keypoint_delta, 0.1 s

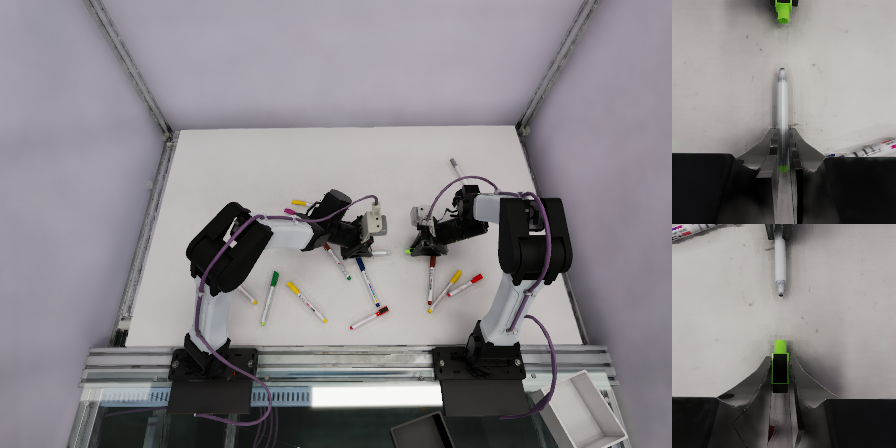R 191 939 461, -84 54 -3, -2 3 100, 13. L 73 940 459, 82 58 1, 4 -3 -100, 8. Camera 960, -1 87 50, 100 2 0

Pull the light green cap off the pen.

R502503501500501512501500487 L503503505503495506504494491
